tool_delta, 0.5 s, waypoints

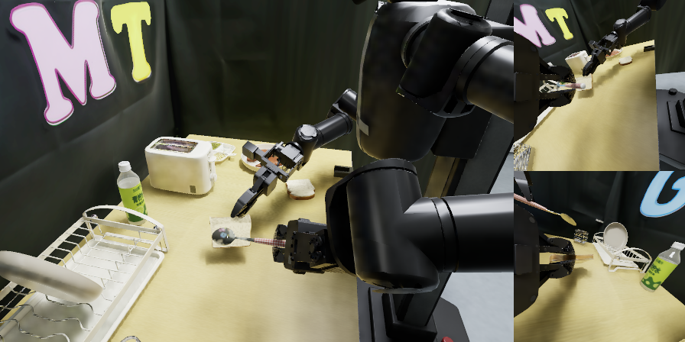R -64 561 678, -63 37 -68, -1 87 49, 12. L 41 462 469, -28 65 71, -13 71 -70, 13. Camera 662, 0 52 85, 100 0 0

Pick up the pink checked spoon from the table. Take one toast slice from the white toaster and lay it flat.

R484525512501499501499 L497498501502498482487
